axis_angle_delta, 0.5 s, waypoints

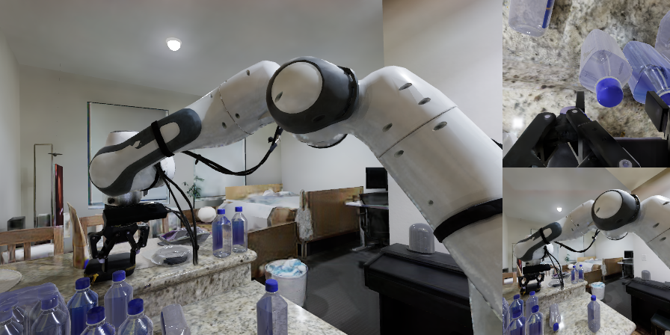R 732 208 204, 18 -1 -98, 1 100 0, 62. Camera 30 413 444, 71 -70 1, -70 -71 -2

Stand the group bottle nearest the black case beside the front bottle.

position: 0.9 -0.1 -3.7; rotation: 0.42 -0.89 -0.16 1.2; gripper: 6.2
